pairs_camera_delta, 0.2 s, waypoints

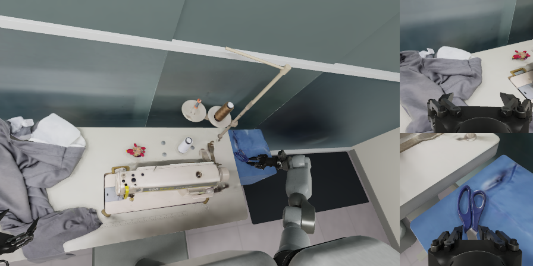R 293 168 1373, -72 5 69, 47 -69 55, 32. L -551 254 711, -2 -44 90, 92 33 19, 89. Camera 1092, 35 -42 -84

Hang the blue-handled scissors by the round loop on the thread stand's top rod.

R: position x=+4 y=-8 z=-12 rotation rx=+0.1 ry=-0.1 rz=+0.0 grip=-32
